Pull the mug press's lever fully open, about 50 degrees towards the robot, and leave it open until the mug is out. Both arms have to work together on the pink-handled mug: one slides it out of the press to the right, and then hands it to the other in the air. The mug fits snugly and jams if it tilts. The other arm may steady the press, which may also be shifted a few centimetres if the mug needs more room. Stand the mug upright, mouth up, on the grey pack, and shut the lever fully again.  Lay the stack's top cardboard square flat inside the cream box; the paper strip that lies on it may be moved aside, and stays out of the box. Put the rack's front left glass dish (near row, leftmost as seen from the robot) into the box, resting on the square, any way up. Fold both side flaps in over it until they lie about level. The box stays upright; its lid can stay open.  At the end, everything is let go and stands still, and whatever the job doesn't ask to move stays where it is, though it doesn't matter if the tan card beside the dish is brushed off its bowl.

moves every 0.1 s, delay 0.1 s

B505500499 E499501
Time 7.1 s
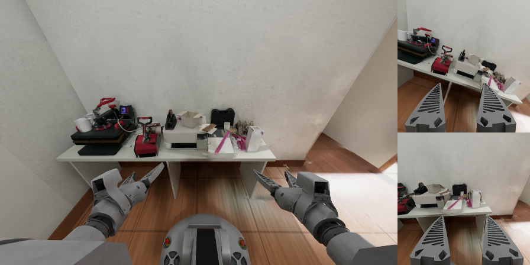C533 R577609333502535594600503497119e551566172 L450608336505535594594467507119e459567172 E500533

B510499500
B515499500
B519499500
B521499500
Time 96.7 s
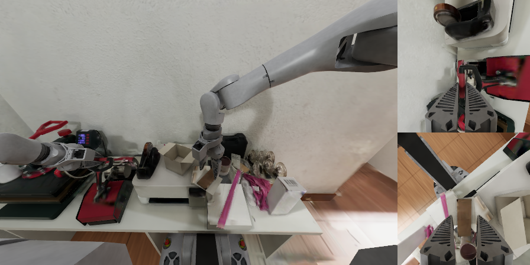C534 R512620343497600496423501564073e587502317 L375612358494577563504563423019e381533219 E500533

R500507499
R500508499
R501507500
R501507500
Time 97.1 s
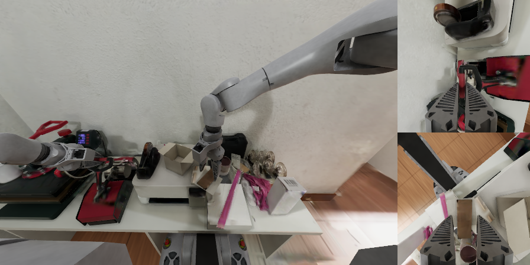C534 R512622343497600495423501564073e588503317 L375612358494577563504563423019e381533219 E500533

R501507500
R501508500
R501508500
R500507500
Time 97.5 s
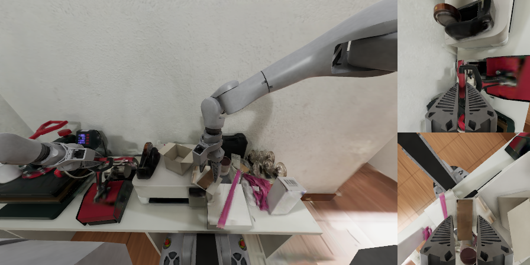C534 R512624342497600495423501564073e587505318 L375612358494577563504563423019e381533219 E500533

R501506501
R501506501
R501507501
R501508501
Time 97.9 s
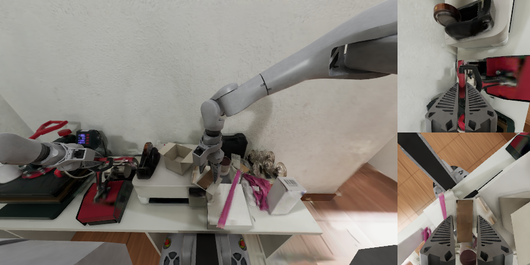C534 R512626342497600495423501563073e587506318 L375612358494577563504563423019e381533219 E500533

R501506500
R501506500
R501507501
R502507500
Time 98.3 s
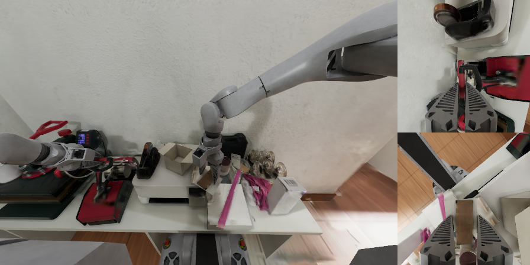C534 R512627342497600495423501563073e587507319 L375612358494577563504563423019e381533219 E500533

R502505501
R502506501
R500500500
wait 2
R501499500
R501498499
R501498499
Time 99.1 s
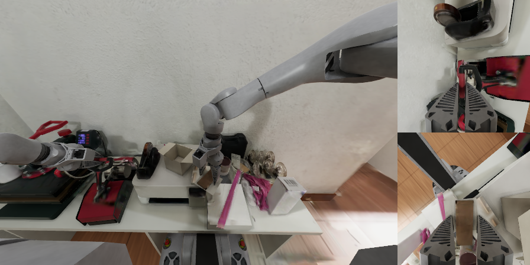C534 R512628342497600495423501563073e587507319 L375612358494577563505563423019e381533219 E500533

R501497500
R500496500
R500497500500500500495
R500498500500500500495
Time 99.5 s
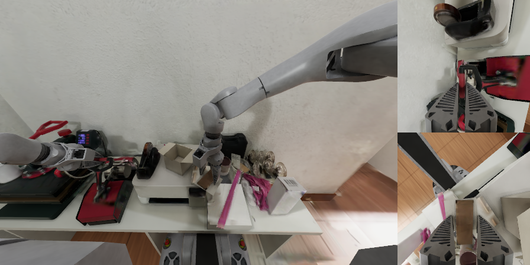C534 R512628342497600495423501564072e587507319 L375612358494577563505563423019e381533219 E500533

R500499500500500500494
R500499499500500500494
R500499499500500500495
R499499500500500500494
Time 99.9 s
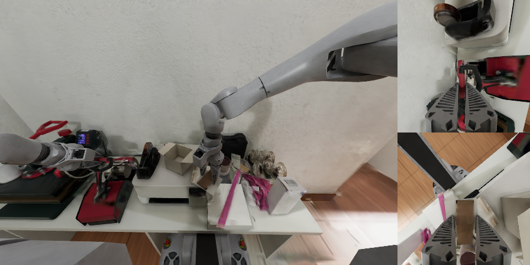C534 R512628342497600495423501564062e587507319 L375612358494577563505563423019e381533219 E500533

R500499501500500500494
R500500501500500500494
R500500501500500500494
R500500501500500500494
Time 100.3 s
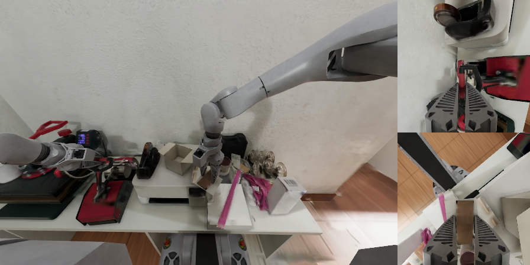C534 R512627342497600495423501564053e587507318 L375612358494577563505563423019e381533219 E500533

R500500500500500500494
R500500500500500500494
R500500500500500500494
R500500500500500500494
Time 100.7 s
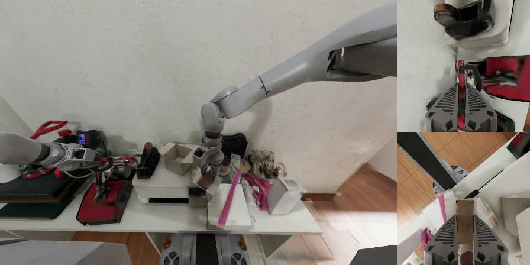C534 R512627342497600495423501564048e587507318 L375612358494577563505563423019e381533219 E500533

R500500500500500500495
R500500500500500500507
hold
hold
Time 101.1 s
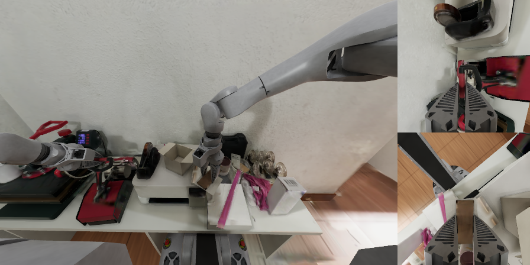C534 R512627342497600495423501564048e587506318 L375612358494577563505563423019e381533219 E500533

hold
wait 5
R502489499 L501501500500500499518
R504477498 L501501500500500499518
R515481491 L501494493500500500513
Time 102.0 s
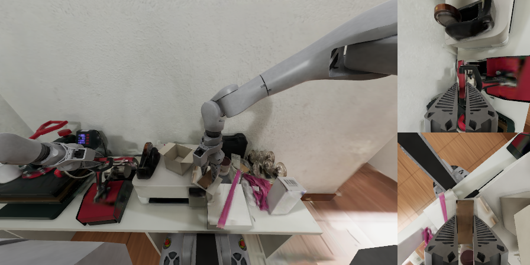C534 R513623342497600495423501564048e590505317 L375612358495577563505563423034e381533218 E500533

R526492485499499501500 L502486487
R533499482e537498483 L502482482
R531501482499500502500e537502481 L501484481
R534504480 L502484481
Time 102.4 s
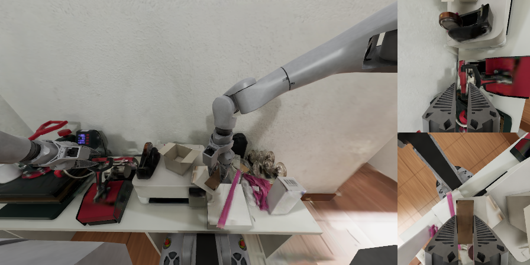C534 R522621336496600495422501562048e598502312 L375606354494577564505564423036e382533214 E500533

R532505482499501502500 L502484481
R526512484 L502492487
R523521486 L501499494
R522525486 L501502497
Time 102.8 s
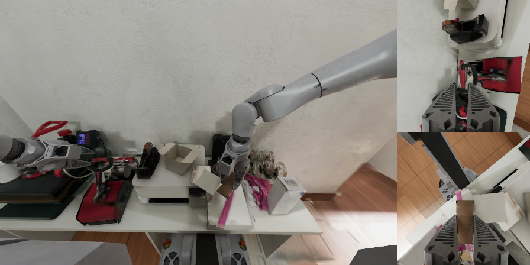C534 R536626329495600494423500563048e610504304 L376600349494577564505564423036e384533208 E500533

R519528486499501500500 L501501498
R516531487e512520494 L501501498
R517534487e511522495 L501501498
R517536485499501499500
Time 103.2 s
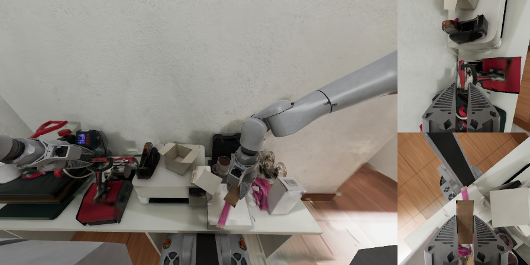C534 R543637326495600495423500563048e615509302 L376600349495577563505564423036e384533208 E500533

R516536487
R515533488500500499500 Le500493499
R510522491 Le500492499
R506519494
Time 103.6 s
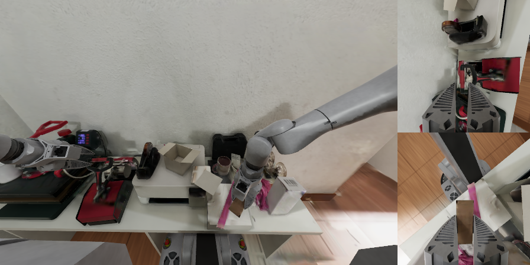C534 R548648323497600495423500563048e617514301 L376601348495577563505563423036e384532208 E500533

R505520495
R506521495
R504517495500500499500
R503514496
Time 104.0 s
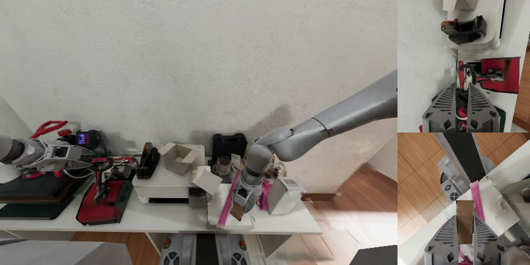C534 R549654322496600496423500563048e617518301 L376601348495578563505563423036e384532208 E500533

R502512496e500511501
R502511497e500510500
R502509498
R501507499
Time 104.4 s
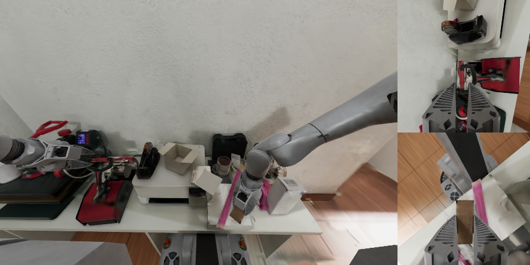C534 R550658321497600495423501563048e616521302 L376601348495577563505563423036e384531208 E500533

R500507499
R499508499
R500506500
R500504500
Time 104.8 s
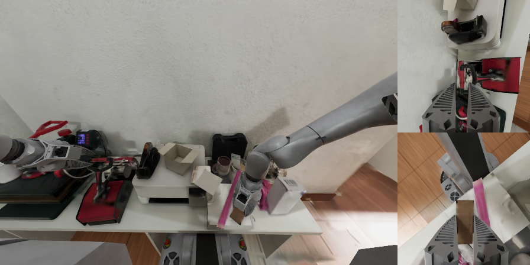C534 R550660321497600495423501563048e616522302 L376601348495577563505563423036e384531208 E500533

R499502500 Le500495499
Le500495500
L500502499
hold
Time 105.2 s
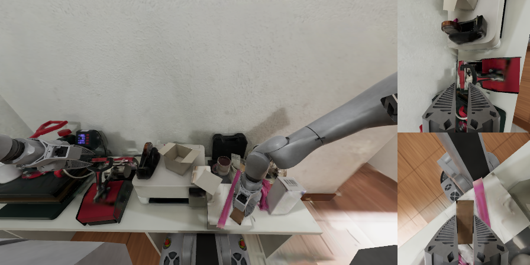C534 R550660321497600495423501563048e616522303 L376601348495577563505563423036e384530208 E500533

hold
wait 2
R500500500500501500522
R500500500500501500522
R500500499499500500515
